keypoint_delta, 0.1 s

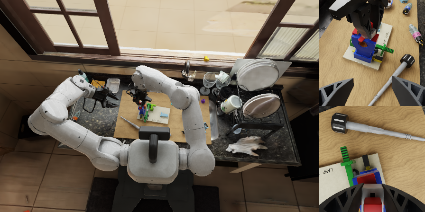R -112 1054 571, -10 97 -23, -90 1 43, 22. L -255 989 551, 70 71 3, 15 -11 -98, 56. Camera 1209, 1 88 47, 100 -1 0

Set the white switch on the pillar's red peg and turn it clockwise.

R504503498472500510513500496 L500500500501499496499501504
